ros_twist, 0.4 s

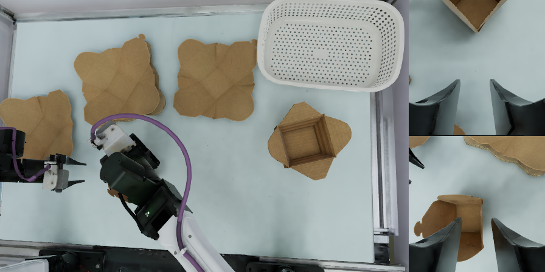R 308 79 162, 46 60 -66, 68 -71 -18, 41. L 268 250 93, -4 -75 -66, -100 4 1, 41. Camera 295 -193 872, 10 13 -99, 2 -99 -13

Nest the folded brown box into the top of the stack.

right_twist: {linear: {x: -0.002, y: 0.002, z: 0.001}, angular: {x: 0.00, y: -0.01, z: 0.00}}
right_gripper: {position: 0.040}
left_twist: {linear: {x: 0.003, y: -0.003, z: 0.001}, angular: {x: -0.02, y: -0.01, z: 0.01}}
left_gripper: {position: 0.040}
